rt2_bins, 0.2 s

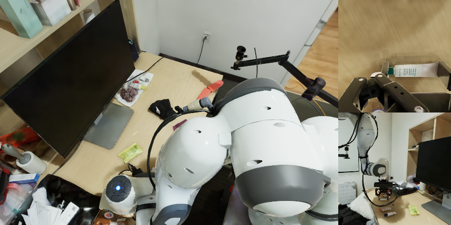R 465 187 14, 1 -1 -100, -89 45 -1, 72. Camera 279 276 921, 23 -52 -82, -91 -40 0

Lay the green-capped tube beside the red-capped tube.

0 127 125 152 128 128 128 166
